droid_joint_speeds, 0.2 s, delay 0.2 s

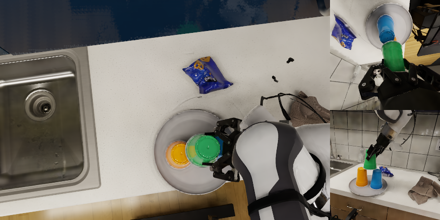R joints 21 -1 -46 -137 38 122 -128, 453 -87 202, 12 54 -84, -97 25 3, 69. Camera 441 23 907, 18 -3 -98, -14 -99 0

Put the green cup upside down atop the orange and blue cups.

[0.01, -0.03, 0.02, -0.02, -0.04, 0.06, 0.04, 0.21]
